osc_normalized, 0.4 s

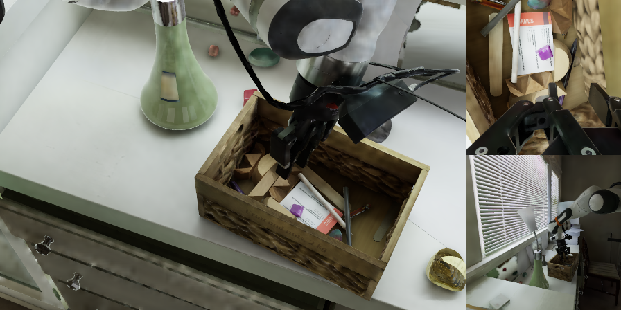R 531 -276 127, -29 3 -96, -95 9 29, 40. Camera 78 -532 879, 45 36 -82, 63 -77 0

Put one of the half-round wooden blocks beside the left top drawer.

[-0.095, 0.027, -0.204, -0.006, 0.010, 0.032, 0.11]
